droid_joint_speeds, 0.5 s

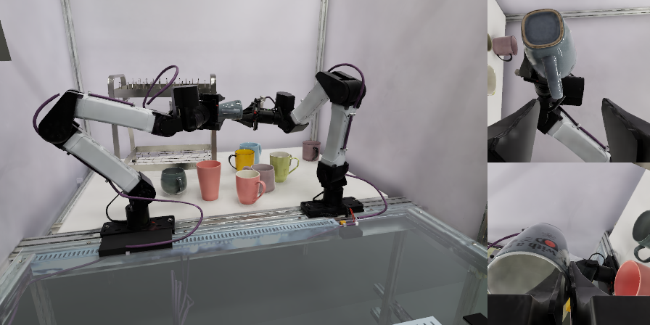R joints 22 83 38 55 -52 81, 272 -33 277, 28 95 12, 32 2 -95, 5. L joints -79 48 31 22 -54 -85, 173 36 322, 91 -42 6, -6 0 100, 60. Camera -824 188 469, 92 -22 -31, -23 -97 0

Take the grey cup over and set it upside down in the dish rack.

[0.00, 0.00, 0.00, 0.00, 0.00, 0.00, 1.00, 0.00, -0.01, 0.00, 0.00, 0.00, 0.00, 0.34]
